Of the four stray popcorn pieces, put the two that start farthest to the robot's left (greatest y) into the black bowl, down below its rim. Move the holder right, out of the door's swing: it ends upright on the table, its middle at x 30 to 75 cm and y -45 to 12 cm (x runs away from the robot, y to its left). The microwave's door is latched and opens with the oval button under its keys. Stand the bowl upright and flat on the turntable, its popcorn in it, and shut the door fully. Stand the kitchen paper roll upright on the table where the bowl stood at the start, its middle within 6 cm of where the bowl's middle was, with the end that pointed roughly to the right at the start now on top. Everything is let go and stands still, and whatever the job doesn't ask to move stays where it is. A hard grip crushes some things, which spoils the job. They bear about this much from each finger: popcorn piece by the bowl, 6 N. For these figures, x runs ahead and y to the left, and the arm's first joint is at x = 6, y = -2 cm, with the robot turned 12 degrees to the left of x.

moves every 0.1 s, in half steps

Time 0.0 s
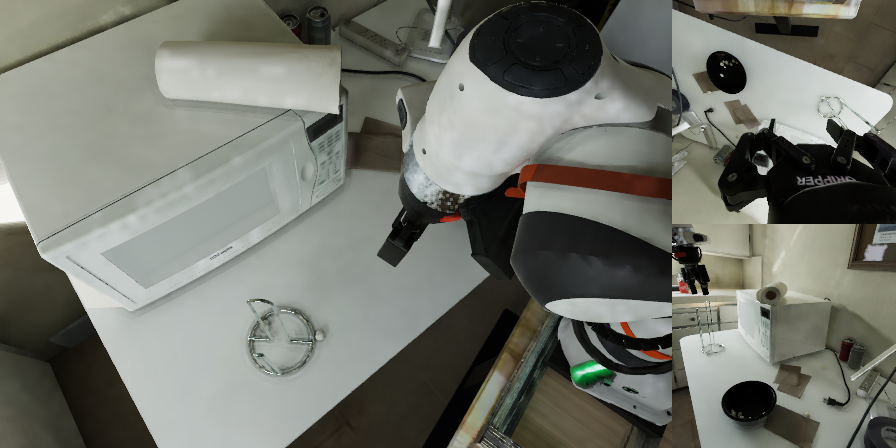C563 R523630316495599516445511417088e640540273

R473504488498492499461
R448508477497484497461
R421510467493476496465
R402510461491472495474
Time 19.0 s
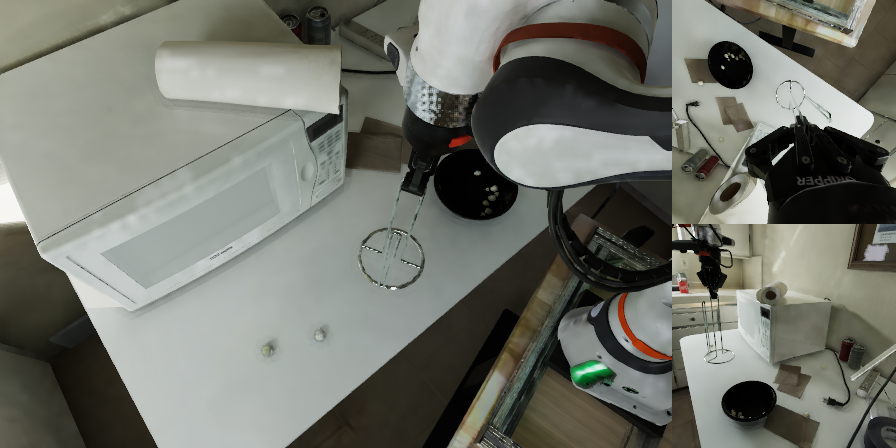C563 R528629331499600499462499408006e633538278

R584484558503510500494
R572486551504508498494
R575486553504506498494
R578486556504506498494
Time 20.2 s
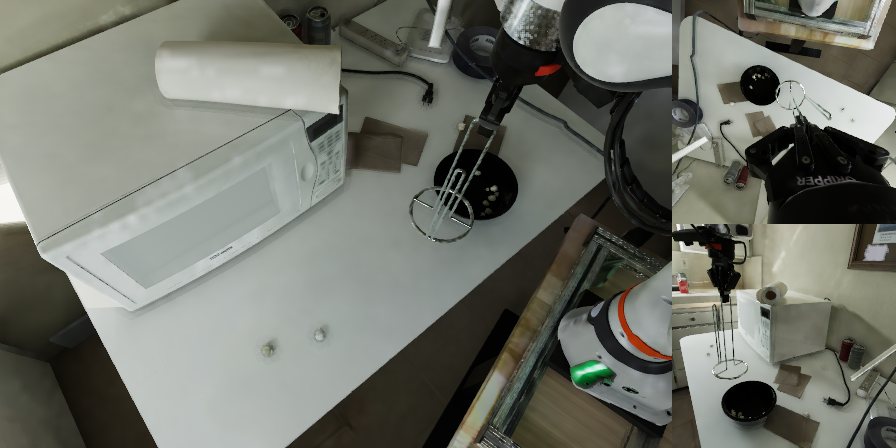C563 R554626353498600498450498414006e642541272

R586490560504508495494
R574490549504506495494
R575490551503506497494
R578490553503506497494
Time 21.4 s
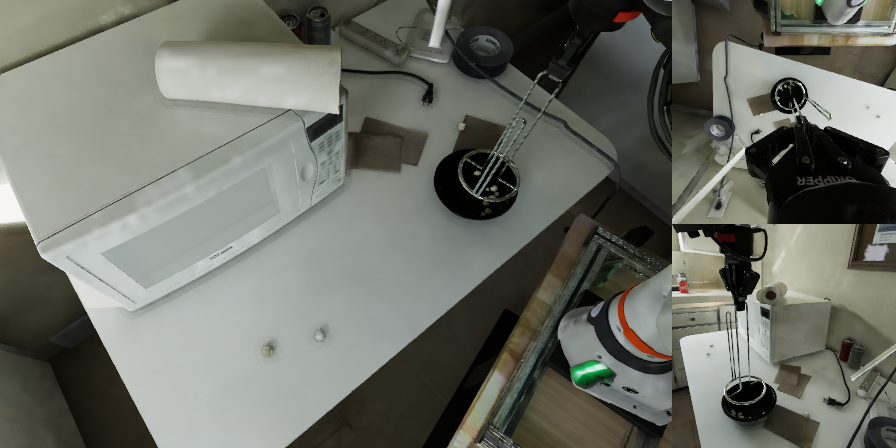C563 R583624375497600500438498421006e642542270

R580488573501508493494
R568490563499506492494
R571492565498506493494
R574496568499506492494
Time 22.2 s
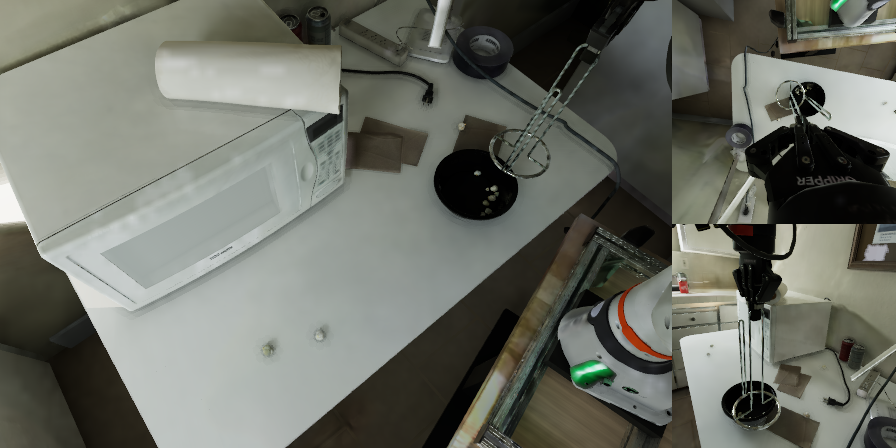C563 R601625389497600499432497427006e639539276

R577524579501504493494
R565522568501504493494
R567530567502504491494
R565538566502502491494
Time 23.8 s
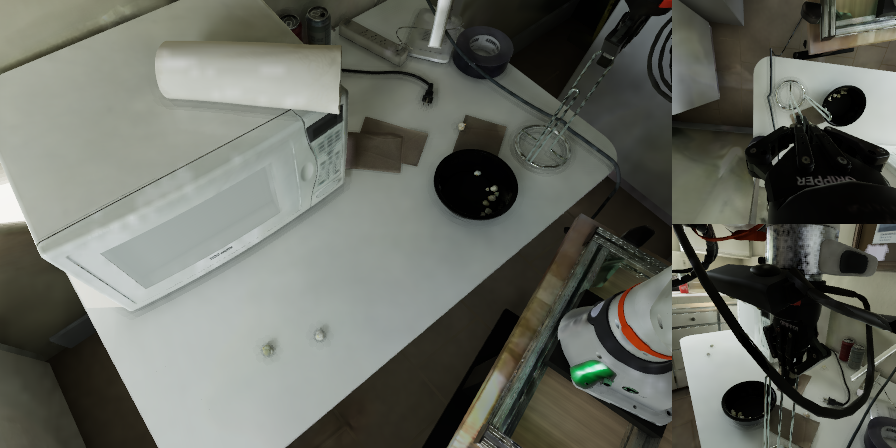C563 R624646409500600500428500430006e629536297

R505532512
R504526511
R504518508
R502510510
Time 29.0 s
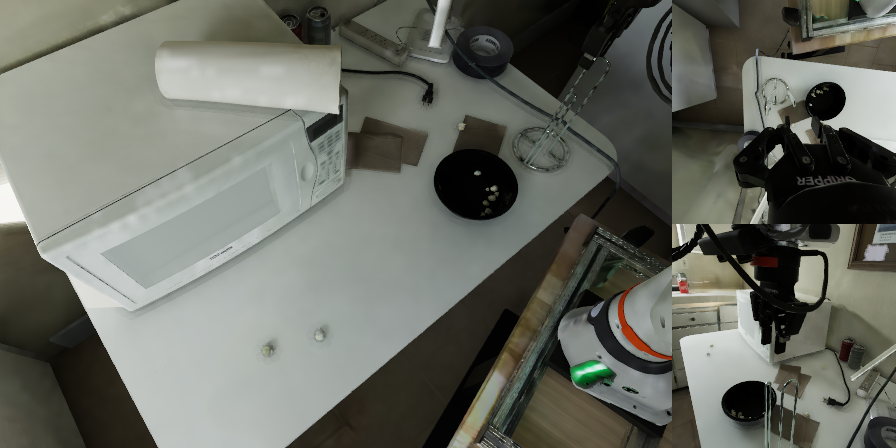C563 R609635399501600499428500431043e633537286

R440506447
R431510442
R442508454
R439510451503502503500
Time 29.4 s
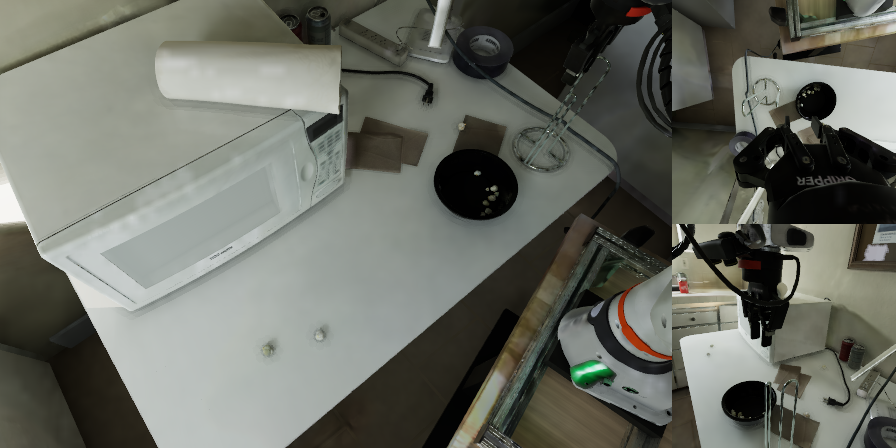C563 R601637391502600499427500431043e635537281

R435514450
R423516445502504504500
R434514457503502505500
R431516455503502505500
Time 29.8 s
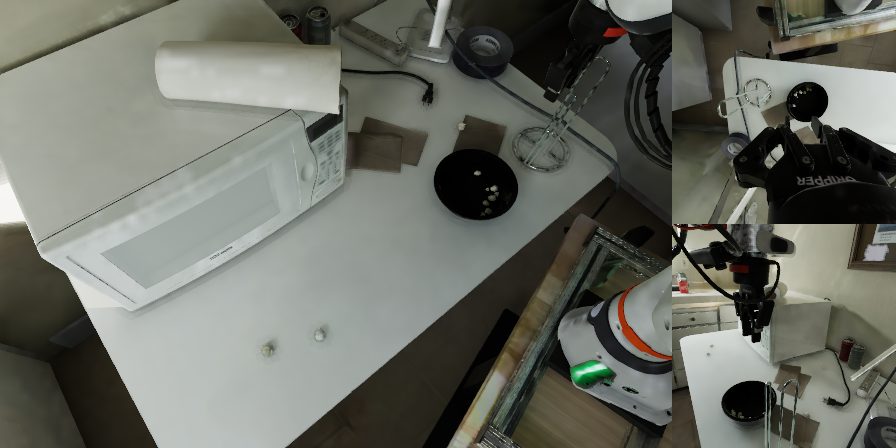C563 R593639384503600499427502432043e636538278

R427518454502502507500
R417522446502504507500
R428518455501504508500
R425522452501502508500
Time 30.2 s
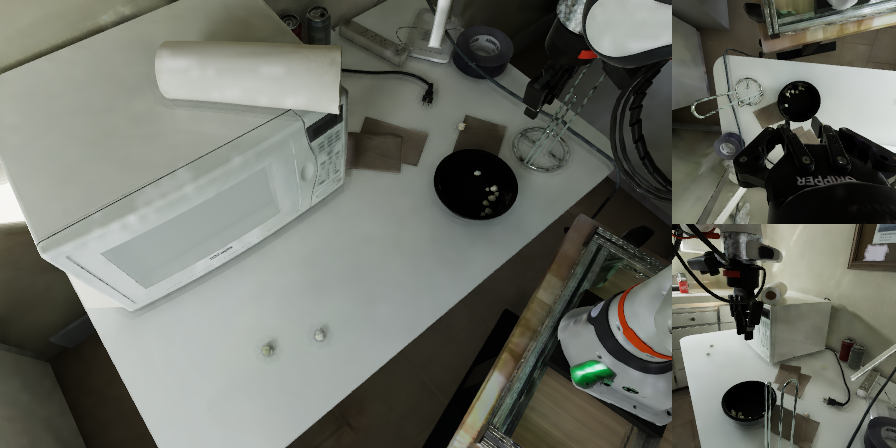C563 R584642377504600500427503432043e636538276

R422524450499502510500
R414528443499502510500
R427522454498504509500
R427524454498504509500
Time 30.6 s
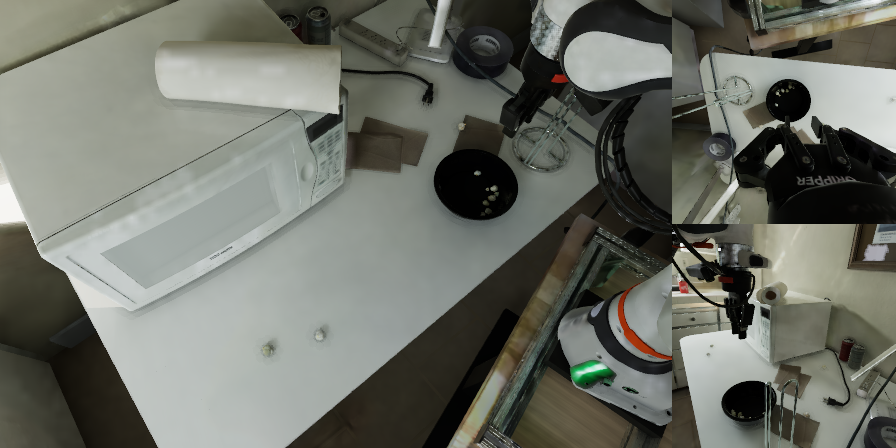C563 R575646370504600501427503432043e636539276

R424528451498504509500
R415534446498502509500
R428528455499502507500
R427532454498502506500
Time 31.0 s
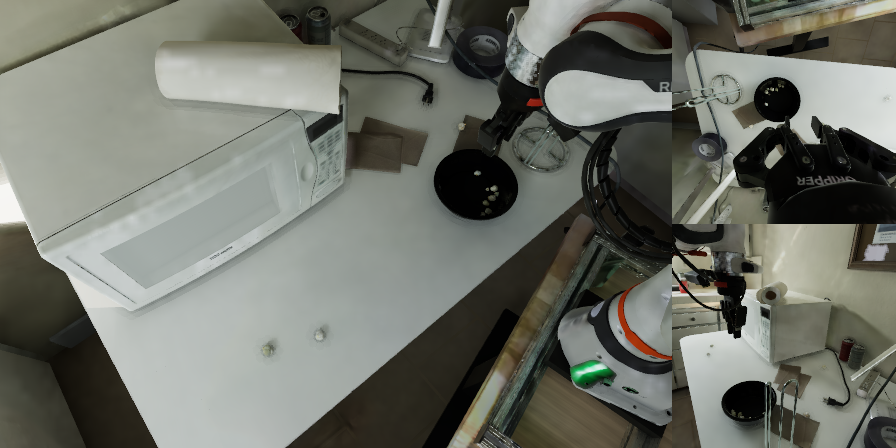C563 R566649363503600502427503432043e636538277

R424536454496504507500
R415542449496504507500
R428538458495502506500
R427540456495502506500
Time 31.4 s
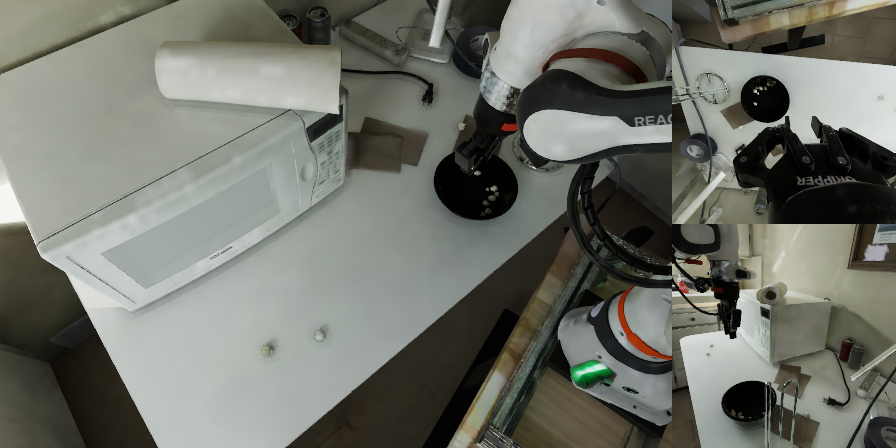C563 R558654357502600502427503432043e633537279

R424540454495504506500
R415544449496504505500
R430538456496504505500
R427540454495502503500
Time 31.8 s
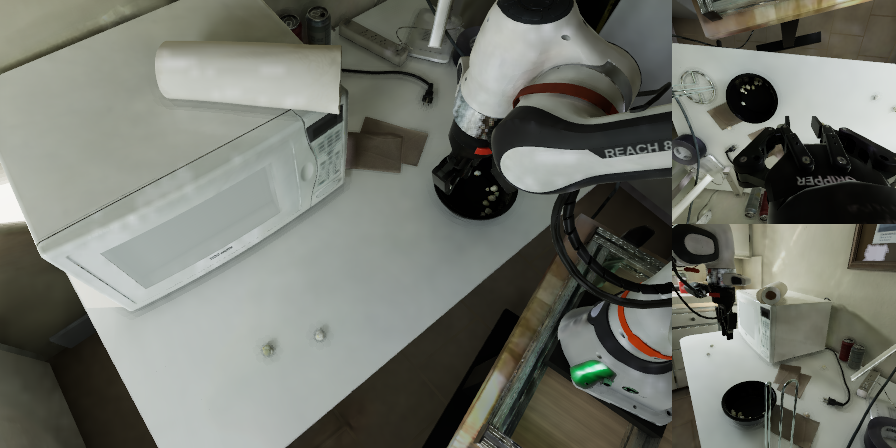C563 R549659351502600503427503432043e629536282

R422540453493504505500
R415544446493504505500
R427536456495504503500
R424536457495504503500
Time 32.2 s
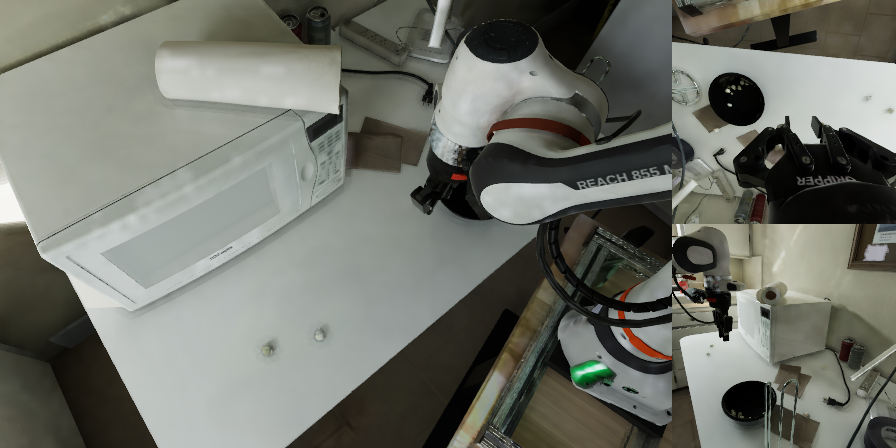C563 R541665344502600502427503432043e623535286

R417536456495504503500
R408540451493504505500
R420534458495504503500
R418536457495504503500
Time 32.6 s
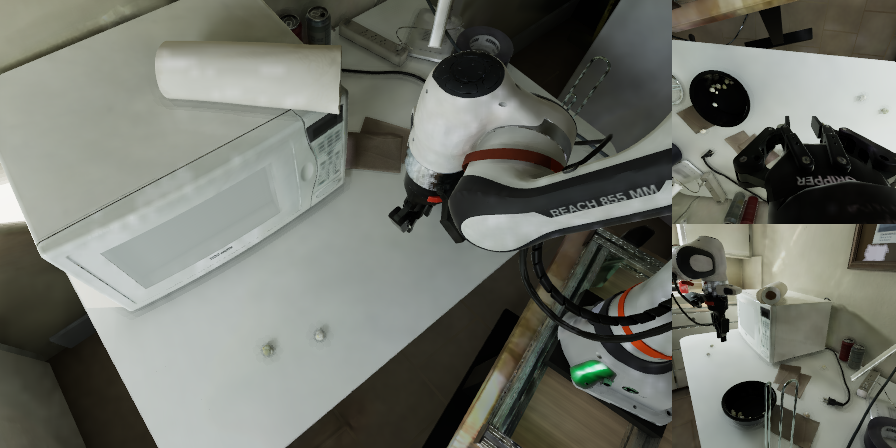C563 R533670337501600503427503432043e617535289

R415538455495504503500
R408540448495504503500
R421534457493504502500
R418536457493504502500
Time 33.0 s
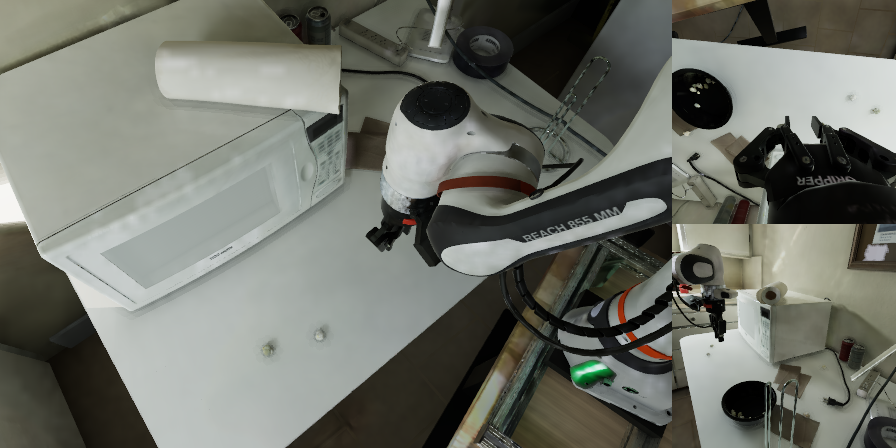C563 R524674331501600502426502432043e609536293

R414538456496504502500
R406542450
R423536458
R421538457
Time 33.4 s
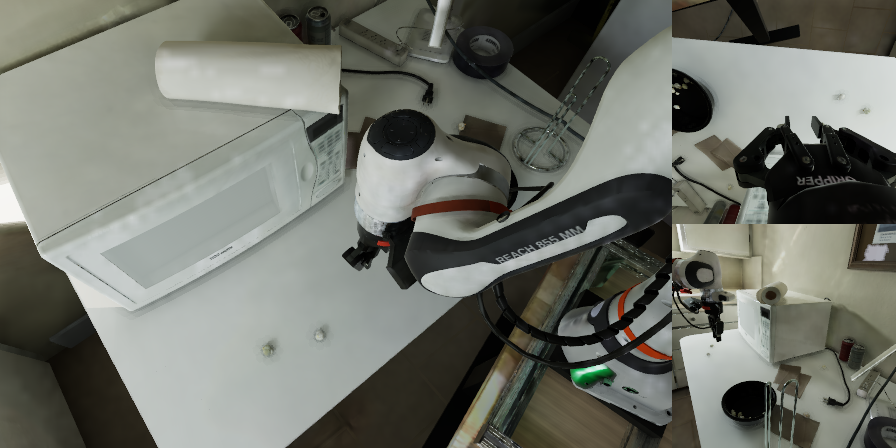C563 R515679323500600501426501433043e601537297

R418538457
R409540452
R421534460
R420536458
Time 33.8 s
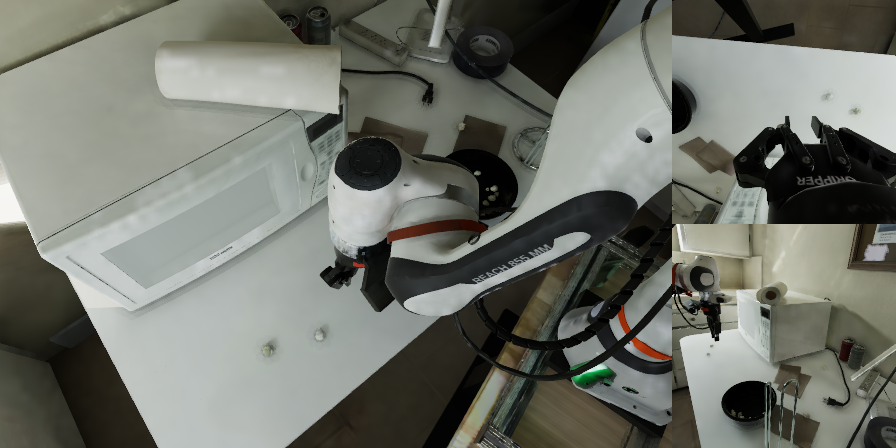C563 R506682317500600501426501433043e593540300

R416538457
R408540451
R423536458
R420538456497504500500
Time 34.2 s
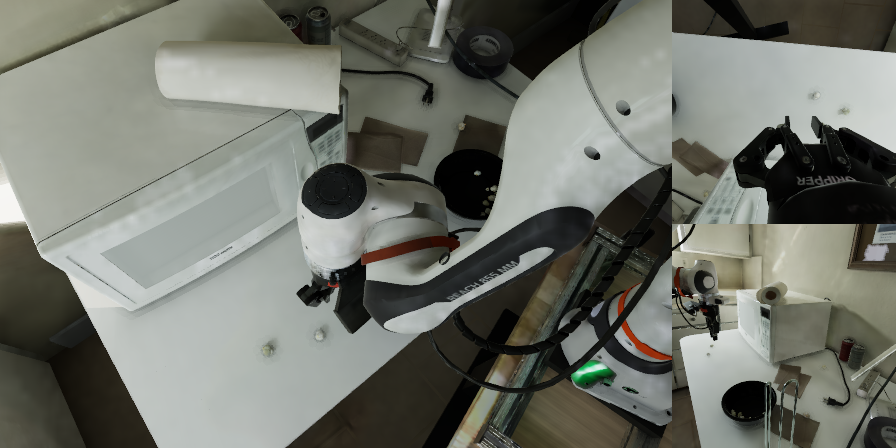C563 R498686311500600501426501433043e586543302

R418540454
R409540449
R423536458
R423538455
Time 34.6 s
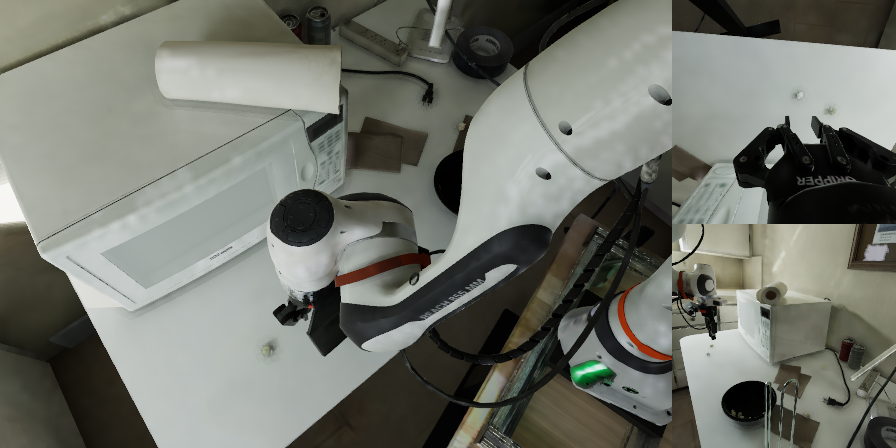C563 R487690303499600500425499434043e577547304

R421540457
R415542452
R429536463
R430544465502504494500
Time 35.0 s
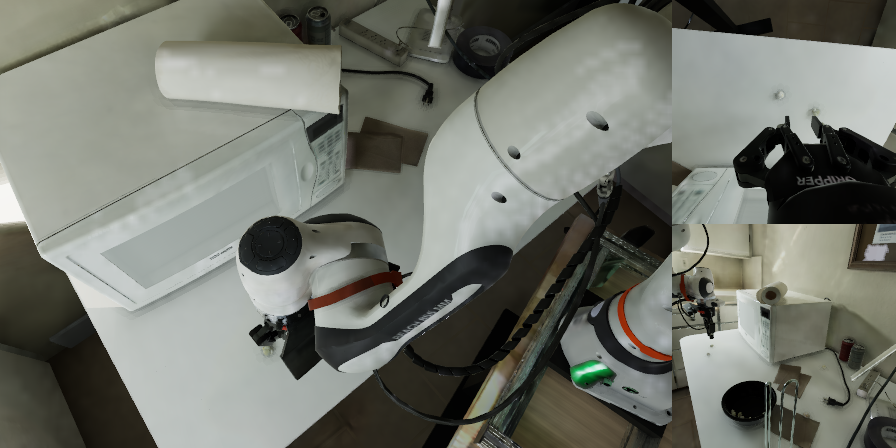C563 R478693296498600499425498434043e569553304

R434548470502504494500
R435550471504504495500
R440548472504504495500
R452542480504502495500
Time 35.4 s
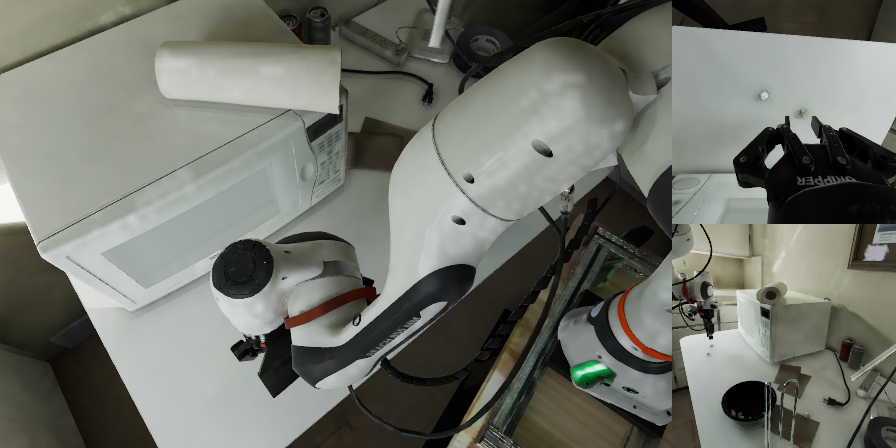C563 R471698290498600498424498435043e563558303

R465542489504502495500
R474540496504502495500
R480540502505502497500
R483538504
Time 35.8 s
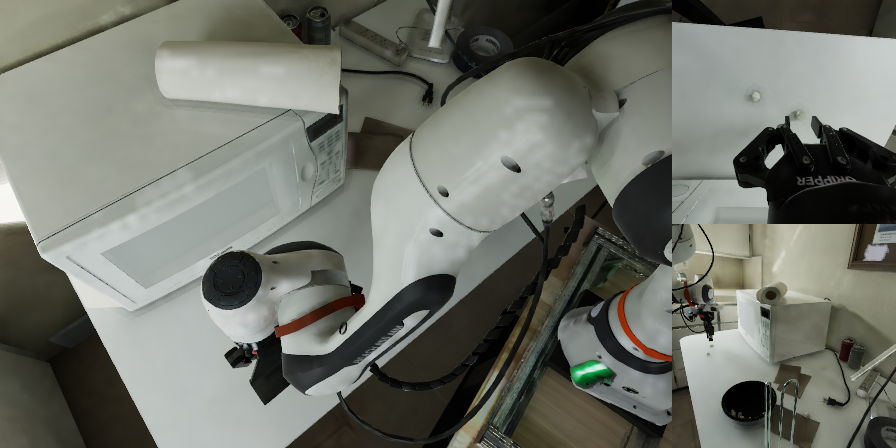C563 R469702289499600498424498435043e559562303

R483536501
R482534500
R482534500
R482532500
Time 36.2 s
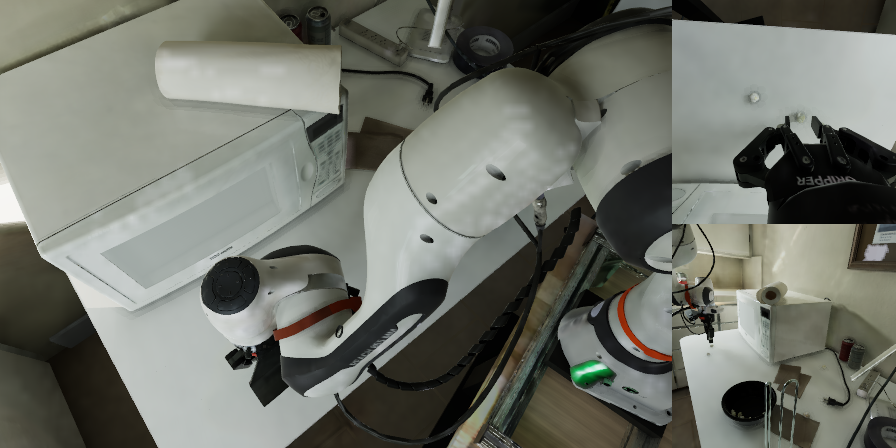C563 R468705289500600499424499435043e558563303

R482526500
R482522500
R483518501
R483516501
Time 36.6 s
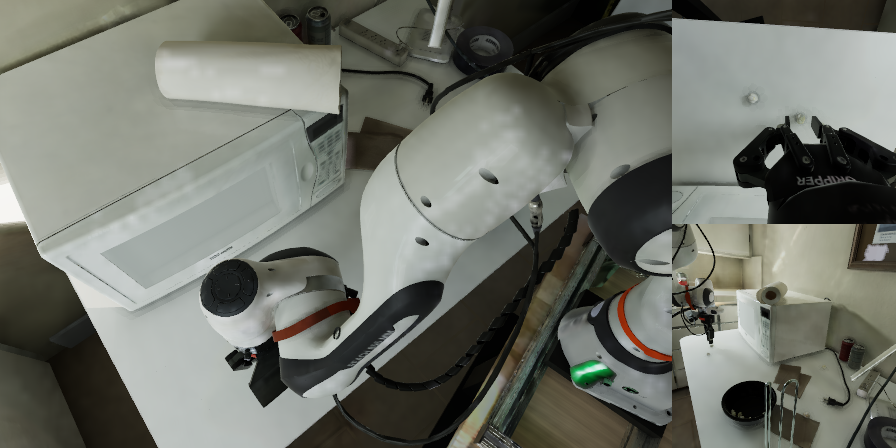C563 R468706289501600499424500435043e557564303

R483516501
R483516501
R487514500
R490510499
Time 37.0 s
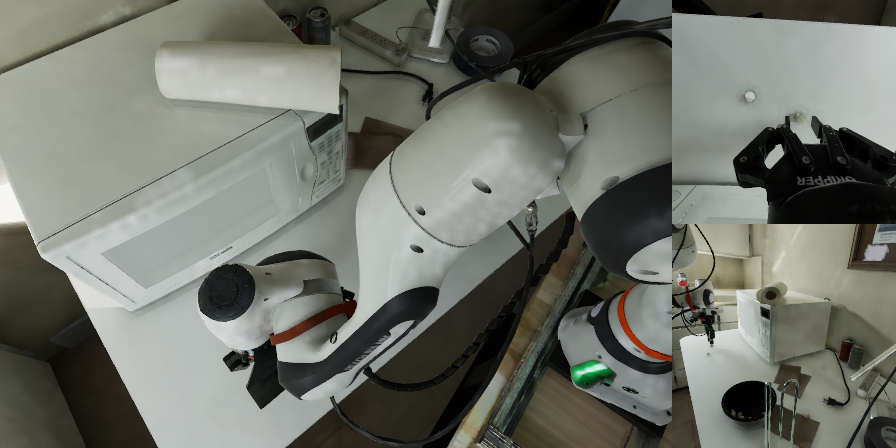C563 R467707289500600500424500435043e556566302

R494506500
hold
hold
R502496501
